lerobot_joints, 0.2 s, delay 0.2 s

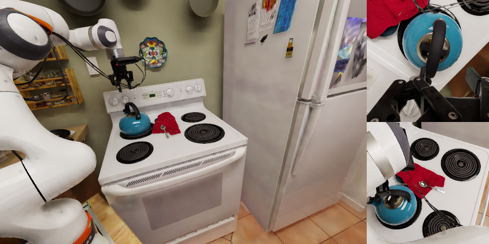R joints -88 -21 115 -83 19 95 -67, 490 408 288, 2 1 -100, -100 -6 -2, 63. Camera 39 -435 462, 67 60 -43, 64 -77 -9
{"j1.pos": -87.8, "j2.pos": -21.4, "j3.pos": 115.2, "j4.pos": -82.8, "j5.pos": 19.3, "j6.pos": 95.1, "j7.pos": -66.6, "grip.pos": 72}

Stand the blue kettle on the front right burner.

{"j1.pos": -90.2, "j2.pos": -22.0, "j3.pos": 115.5, "j4.pos": -81.0, "j5.pos": 19.8, "j6.pos": 92.2, "j7.pos": -66.8, "grip.pos": 72}
